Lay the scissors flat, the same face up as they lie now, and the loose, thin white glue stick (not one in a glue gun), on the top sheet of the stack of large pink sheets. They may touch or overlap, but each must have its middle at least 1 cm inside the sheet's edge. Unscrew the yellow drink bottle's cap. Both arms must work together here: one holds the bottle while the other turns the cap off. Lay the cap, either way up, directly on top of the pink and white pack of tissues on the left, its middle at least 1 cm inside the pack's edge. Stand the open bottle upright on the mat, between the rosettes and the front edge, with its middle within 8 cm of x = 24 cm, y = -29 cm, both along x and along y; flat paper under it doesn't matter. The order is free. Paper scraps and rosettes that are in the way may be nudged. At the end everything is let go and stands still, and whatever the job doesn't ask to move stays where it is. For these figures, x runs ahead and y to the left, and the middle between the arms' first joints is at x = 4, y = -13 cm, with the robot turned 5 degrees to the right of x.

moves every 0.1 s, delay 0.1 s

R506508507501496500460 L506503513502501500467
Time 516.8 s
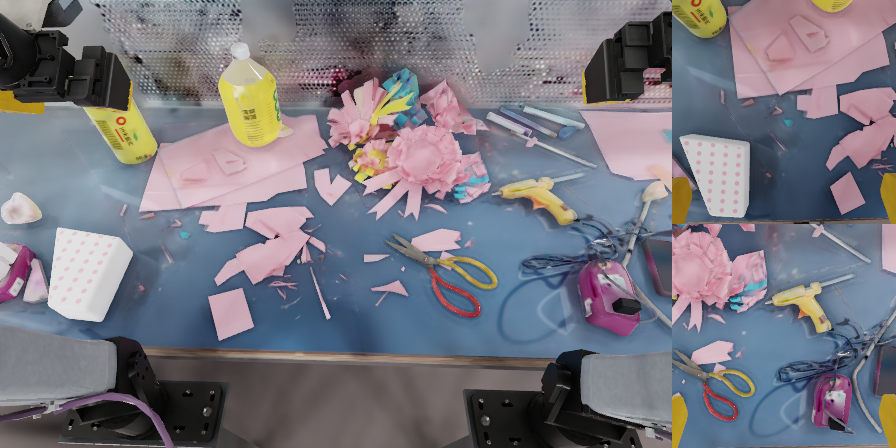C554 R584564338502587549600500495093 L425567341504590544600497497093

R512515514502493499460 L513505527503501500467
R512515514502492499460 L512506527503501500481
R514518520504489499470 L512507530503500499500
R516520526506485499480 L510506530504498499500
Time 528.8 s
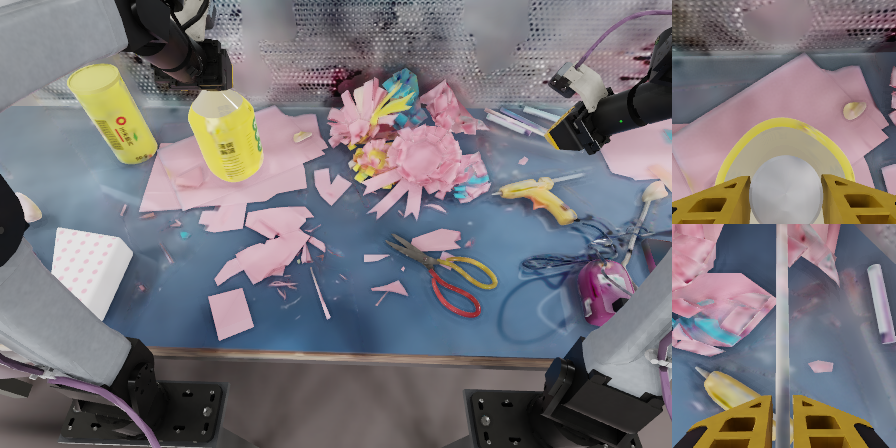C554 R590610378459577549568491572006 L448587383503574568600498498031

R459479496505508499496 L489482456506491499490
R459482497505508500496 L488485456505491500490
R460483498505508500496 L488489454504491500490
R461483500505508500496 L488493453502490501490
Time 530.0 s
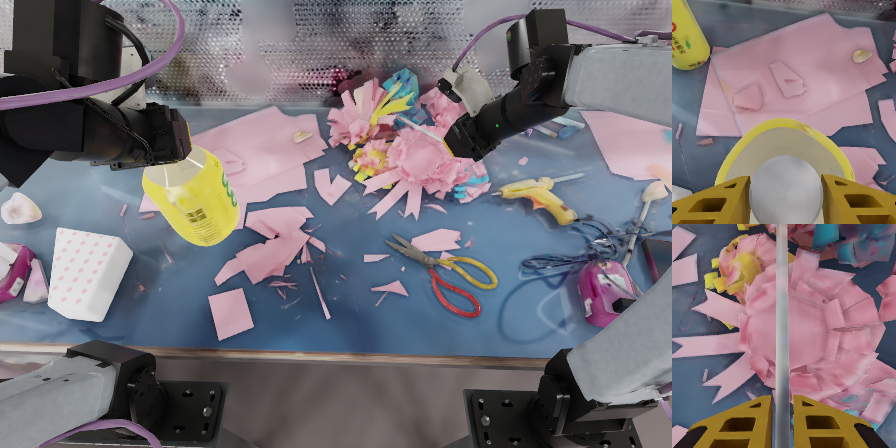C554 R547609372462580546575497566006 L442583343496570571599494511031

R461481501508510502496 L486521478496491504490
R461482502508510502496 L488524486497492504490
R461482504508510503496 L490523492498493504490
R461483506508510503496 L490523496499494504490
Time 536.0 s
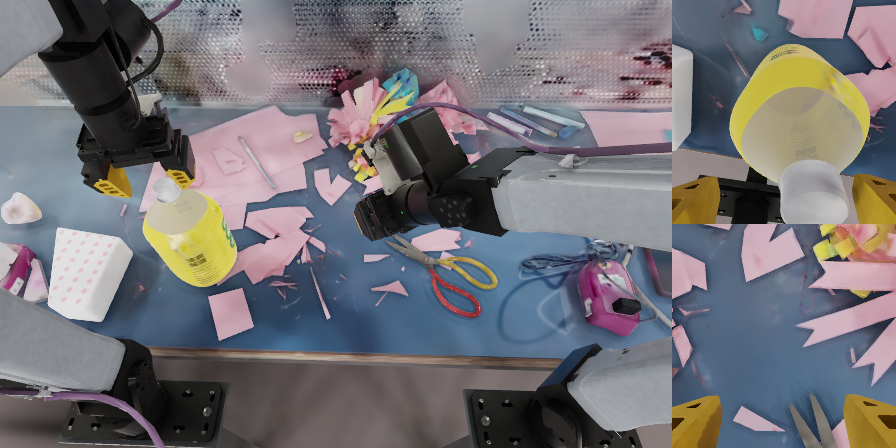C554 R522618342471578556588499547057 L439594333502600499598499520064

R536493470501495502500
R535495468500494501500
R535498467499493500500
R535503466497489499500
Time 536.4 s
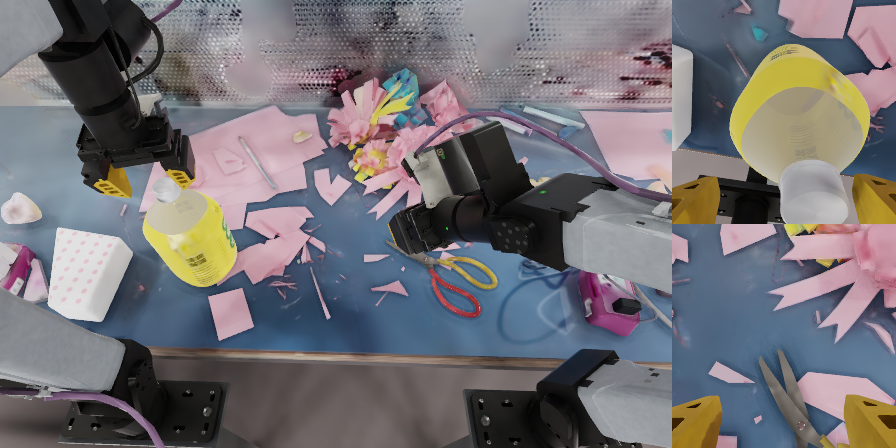C554 R533617336470576557588499547057 L439594333502600499598499520064

R535508465496486498500
R533512462495483497500
R529515460493478496500
R523516461493475496500
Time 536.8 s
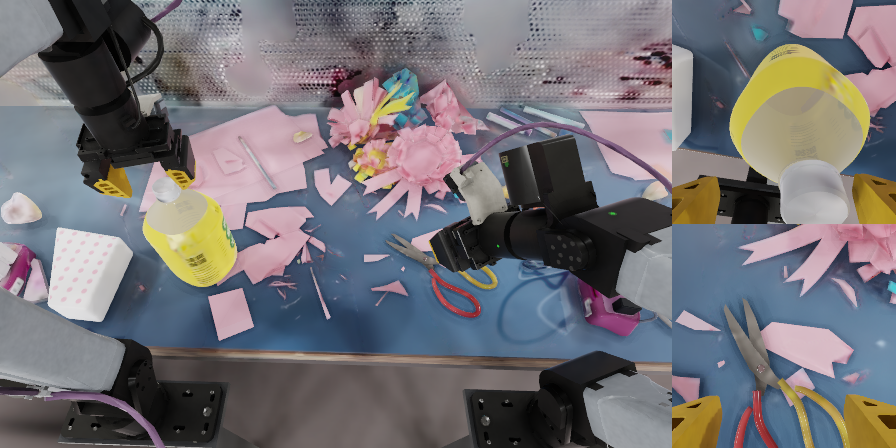C554 R547618330471579554587498550057 L439594333502600499598499520064

R512513468494476498500
R506512469495476499500
R504509472496478500500
R505509474496480501500
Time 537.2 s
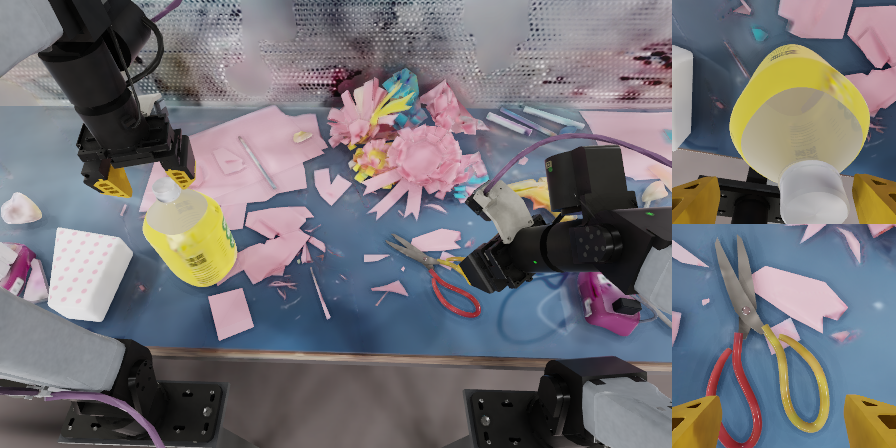C554 R555622324468583545579497562057 L439594333502600499598499520064

R503509476496482501500
R499507478497484502500
R495503482498487503500
R495502484498489503500
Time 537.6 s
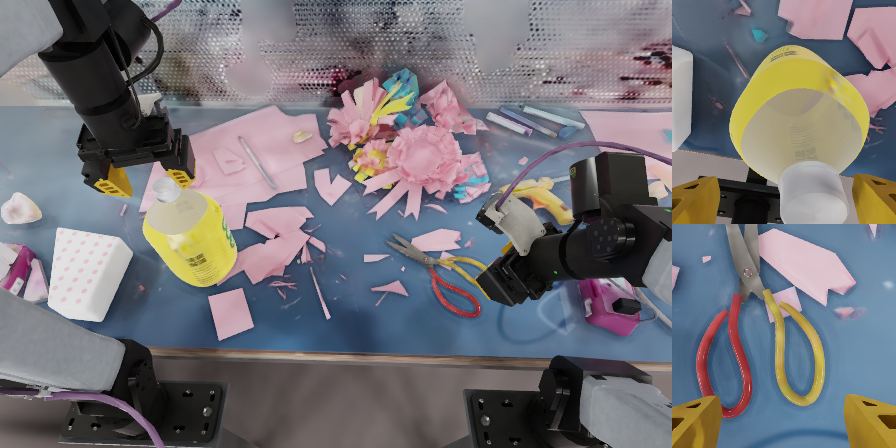C554 R559625320466586538571497571057 L439594333502600500598499520064

R496502485498490503500
R498502485498490503500
R498501485498491504500
R497501486498491504500
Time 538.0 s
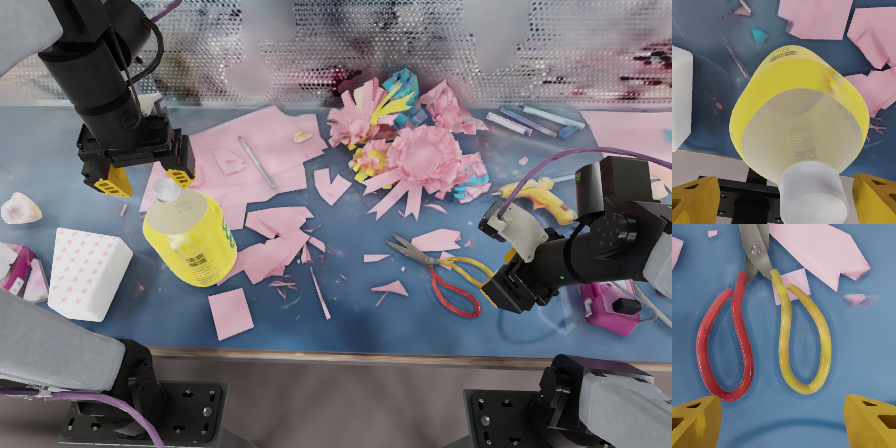C554 R561626318466588534567497574057 L439594333502600500598499520064

R494498488499492504500
R492497490500493505500
R491495492501495505500
R491495493500496505500
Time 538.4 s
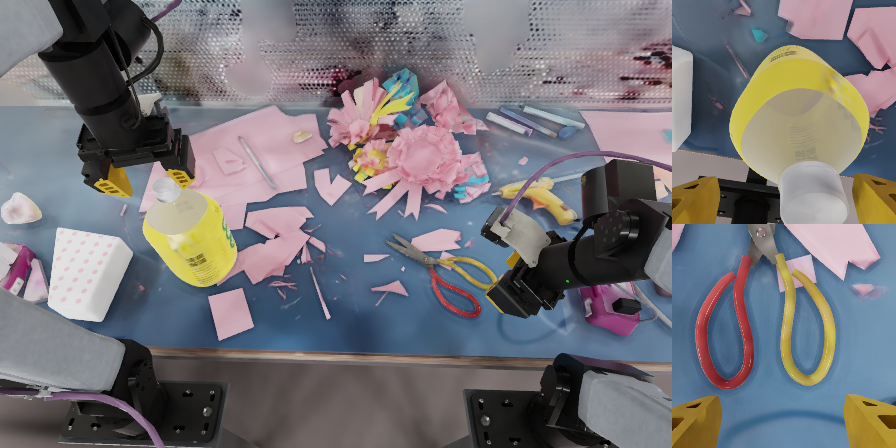C554 R562627317465588532564497577057 L439594333502600500598499520064

R491495492500496505500
R491495492500496505500
R492495494501497505500
R495496496501498504500
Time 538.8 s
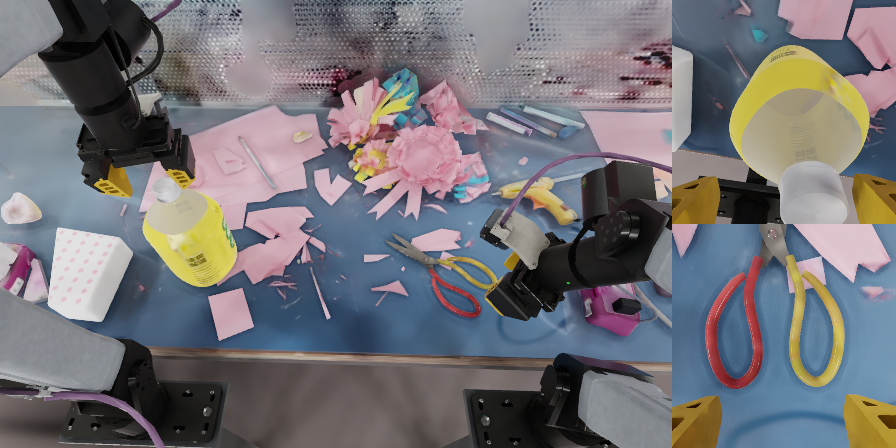C554 R561627316463588531562499578057 L439594333502600500598499520064

R497497498
R499499499
hold
hold
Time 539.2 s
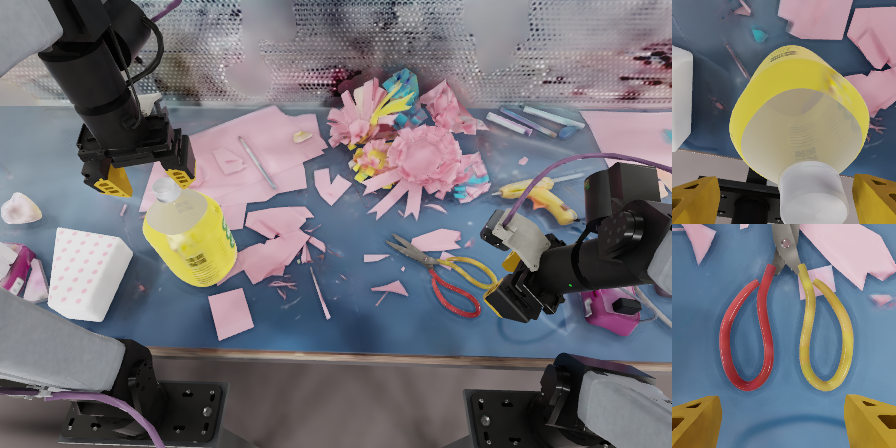C554 R559626315459586531561501579058 L439594333502600500598499520064

hold
R495506506 L501500500
R489512511 L502500500
R486518517501502499500 L502500499
R487523523502504499500 L503501499
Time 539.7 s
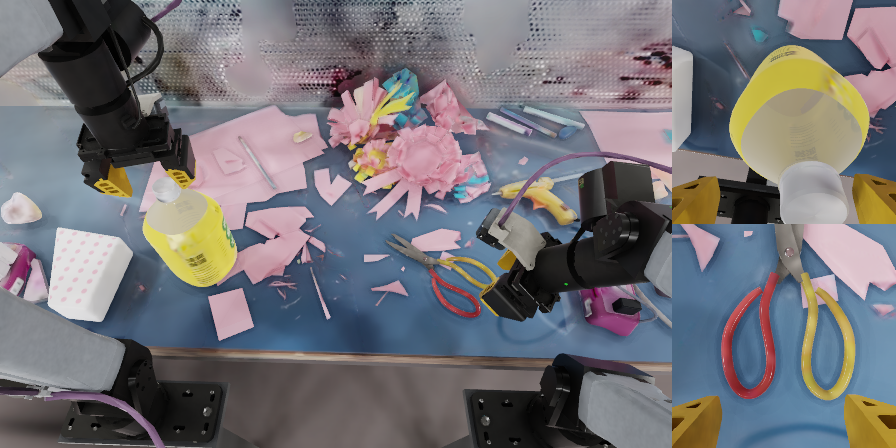C554 R557626316458585531559500581058 L439594333502600500598499520064

R493524521502505498500 L504501499
R497523518503505497500 L505501498
R500520513503504497500 L505501498
R501518511502504497500 L505501498
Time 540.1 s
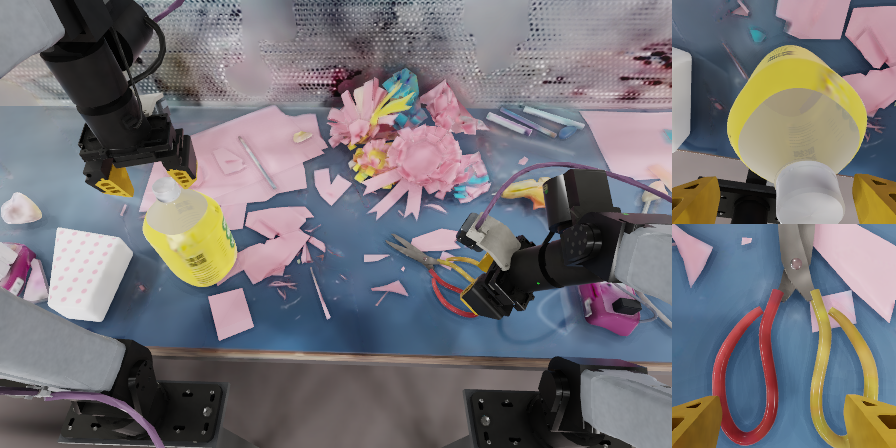C554 R553634319457585530559502581058 L439594333502600500598499520064

R503517508501503497500 L505501497
R503516506501503497500 L505501497
R503515504501502497500 L505501497
R503514504501502497500 L504501497
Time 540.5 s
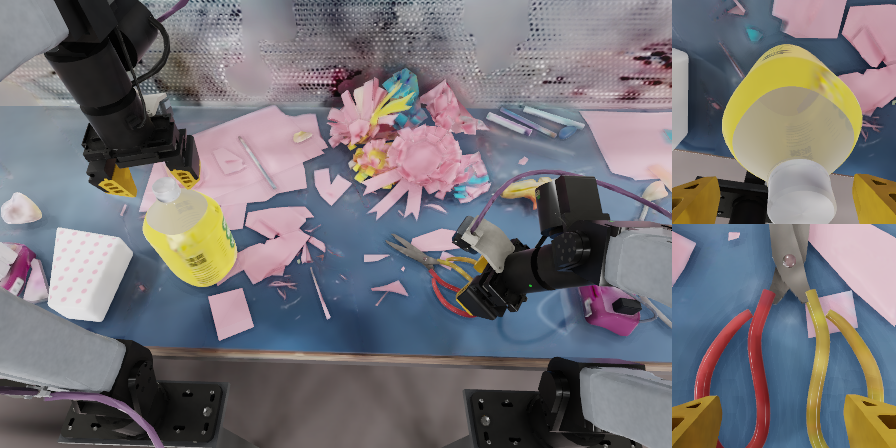C554 R553637320457585530560502580058 L440594333502600500598499519064

R503514503501502497500 L504501497
R503514503501502497500 L504501496
R503515502500502497500 L504501496
R503516501499502497500 L504502496
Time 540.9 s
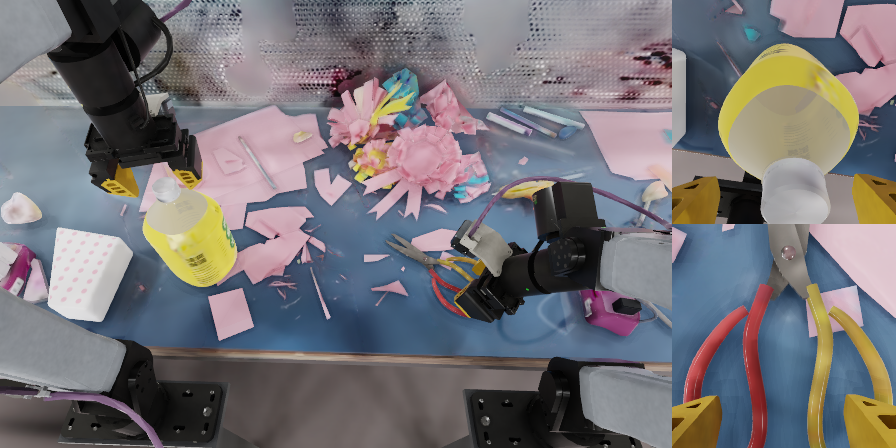C554 R553639320457585530560502580058 L441594333502600500598499520064

R503513501499502497500 L503502496
R503510501500502497500 L502501496
R503509500499502496460 L502502496500498500460
R503509499499502496460 L502502496500498500460
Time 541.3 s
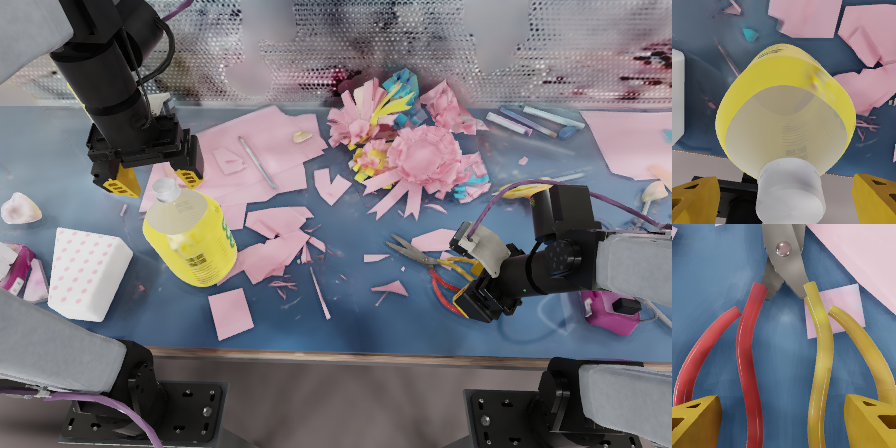C554 R553640321457585531560501580048 L441594333502600500598498520055

R503509498498502497462 L501502496499499500460
R503509498498502497482 L500501496499499500469
R503509498498502497484 L500501496499499500470
R503509498498502497485 L500501496499499500470
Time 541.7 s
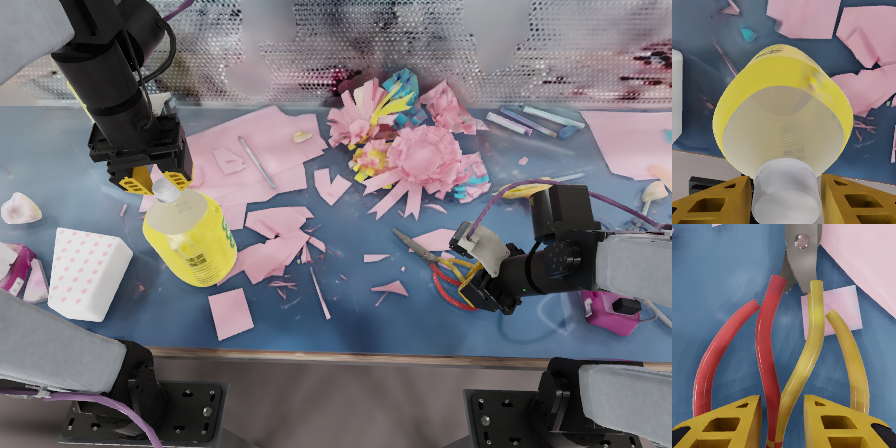C554 R553640321457585531560501580017 L442594333502600501598498520031

R503509497498502497485 L500501496
R503495497498502497490 L500503496
R503484498498502497490 L500505496
R503482498498502497490 L500505497
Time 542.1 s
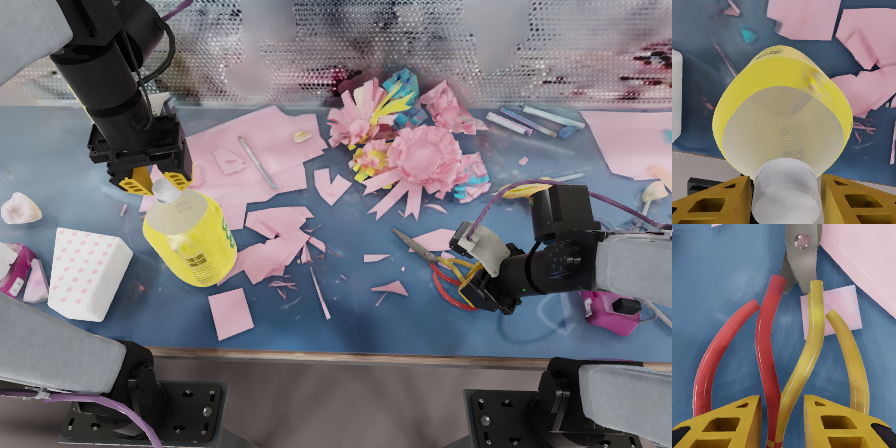C554 R553640320458586530560502580017 L442594333502600502598498521031

R501475502 L500505497
R501473505 L500505497497500500490
R500473505 L500505497497500500490
R500476504 L500505497497501501490
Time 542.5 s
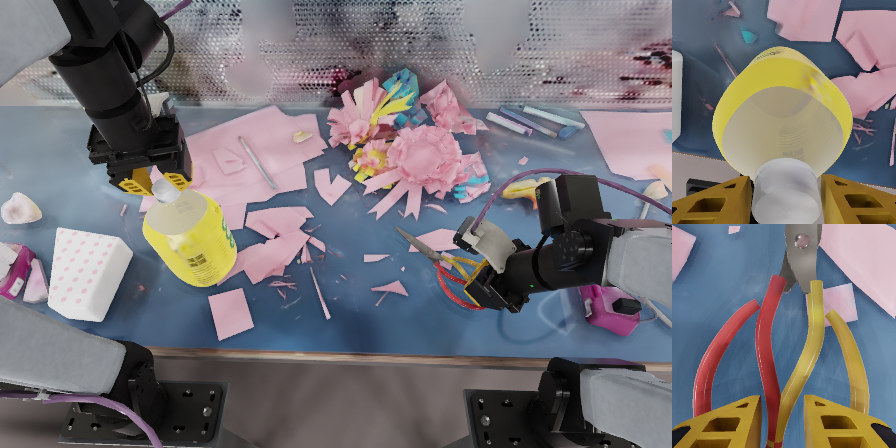C554 R553635320459586529561502579017 L442594333502600502598498521031

R500480504 L500505497497501501490
R501484504 L499505497497501501490
R501484505 L500505497497501500490
R501483506503501499490 L500505497497501500490
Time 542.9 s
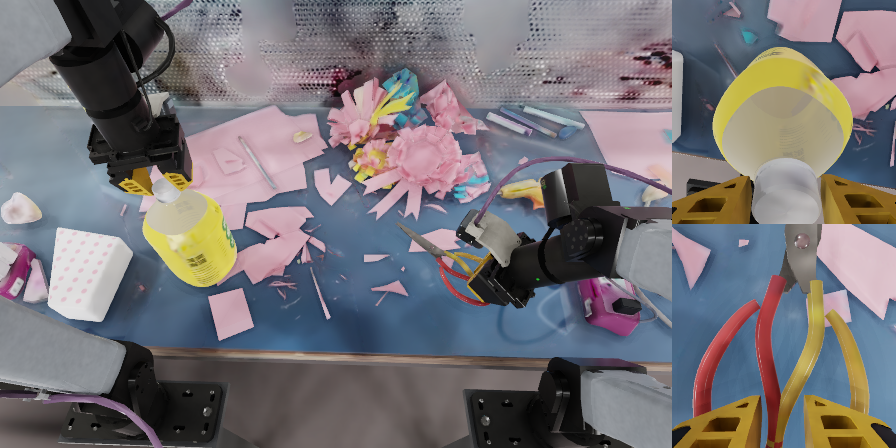C554 R553631319459587527561504579017 L442594333502600503598498521031

R501482508504501499490 L500505497497501500490
R501481508504501499490 L500505497497501500490
R501482508503501499490 L499505497497501500490
R501485508503501499490 L499505497497501500490
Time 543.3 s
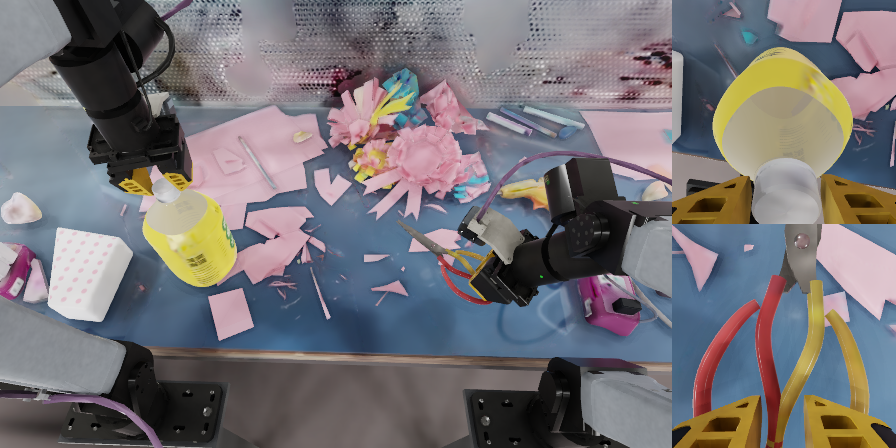C554 R553628319459587528561503579017 L442594333502600503598498521031

R501488508503501499490 L499505497497501500490
R501490508503501499490 L499505497497501501490
R501490509504501499490 L499505497496501501490
R501490509504501499490 L499505497497501501490
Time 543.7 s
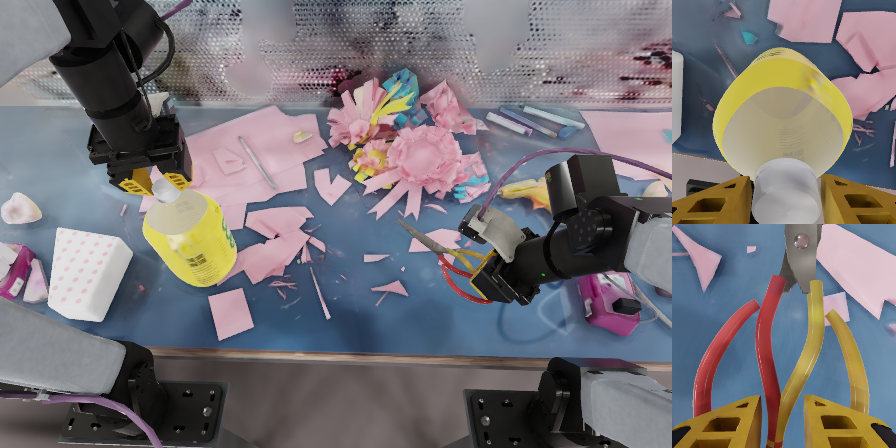C554 R553628318459587527561504579017 L442594333502600503598498521031

R500491509504501499490 L500505497496501500490
R500494506 L500505497496501500490
R500497503 L500505497496501500490
L499505497496501500490
